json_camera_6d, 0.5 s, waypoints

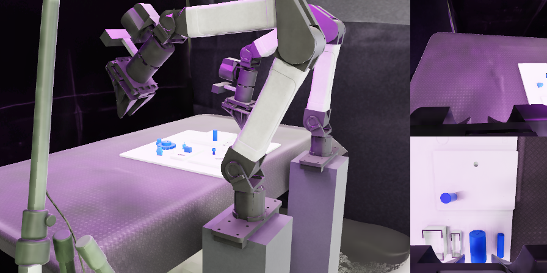R 145 -25 1359, -17 92 35, 53 -22 82, 45. L -182 -55 935, -63 54 56, 53 -23 82, 28. Camera 382, 0 -97 -25
{"right": {"position": [0.145, -0.025, 1.359], "rotation": [-0.832, -0.329, 0.447, 0.527, -0.218, 0.821], "gripper": 0.045}, "left": {"position": [-0.182, -0.055, 0.935], "rotation": [-0.569, -0.809, 0.144, 0.530, -0.227, 0.817], "gripper": 0.028}}

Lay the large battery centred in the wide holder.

{"right": {"position": [0.145, -0.001, 1.365], "rotation": [-0.860, -0.265, 0.437, 0.495, -0.223, 0.840], "gripper": 0.045}, "left": {"position": [-0.182, -0.055, 0.935], "rotation": [-0.570, -0.809, 0.144, 0.529, -0.227, 0.817], "gripper": 0.027}}
